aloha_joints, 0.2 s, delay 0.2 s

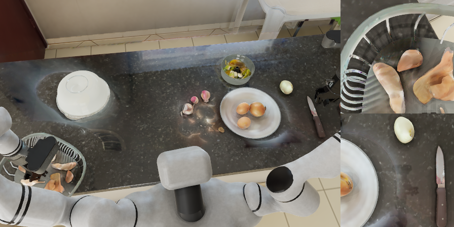R joints 65 21 -142 -45 -64 -111 171, 273 -478 163, 0 -1 -100, -12 -99 1, 20. L joints 68 6 47 97 41 63 -50, 206 440 32, 1 0 -100, -88 47 -1, 7. Camera -137 69 883, 52 -7 -85, -13 -99 0
[1.187, 0.099, 0.828, 1.695, 0.714, 1.105, -0.876, 0.11, 1.135, 0.367, -2.478, -0.792, -1.116, -1.945, 2.993, 0.32]

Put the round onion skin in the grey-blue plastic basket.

[1.199, 0.107, 0.835, 1.704, 0.710, 1.086, -0.873, 0.00, 1.135, 0.367, -2.478, -0.792, -1.116, -1.945, 2.993, 0.32]
